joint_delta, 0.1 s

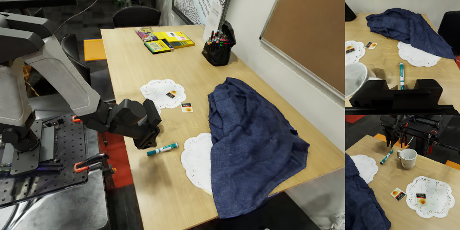R joints -18 108 38 30 -14 -11, 391 -93 71, 79 0 -62, 0 -100 0, 23. Camera 264 -476 650, 31 62 -72, 93 -37 9

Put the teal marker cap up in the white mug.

R497550521527484486516
